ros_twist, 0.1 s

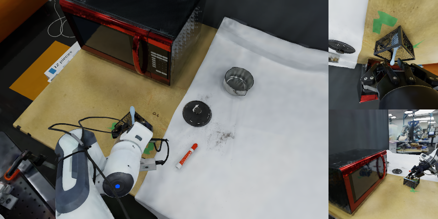R 521 -26 73, 56 49 -67, -70 71 -6, 46. Camera 347 -321 830, 34 29 -89, 65 -76 0

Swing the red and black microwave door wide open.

twist: {linear: {x: 0.120, y: 0.114, z: 0.137}, angular: {x: -0.20, y: 0.90, z: -0.04}}
gripper: {position: 0.046}
